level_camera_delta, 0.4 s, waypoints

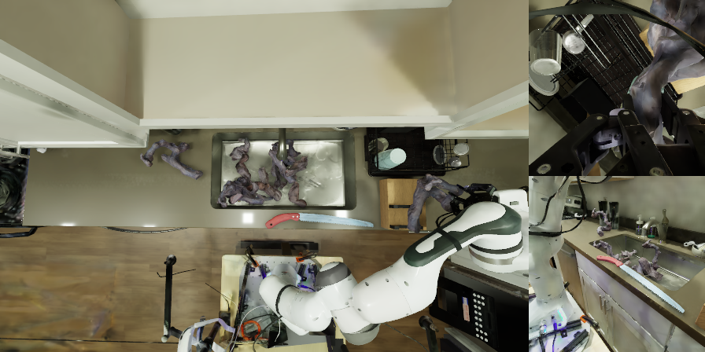R 621 840 25, 2 89 45, -60 37 -71, 29. Camera 1150, -6 99 10, 100 6 0

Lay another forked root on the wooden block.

R500540499503500509471
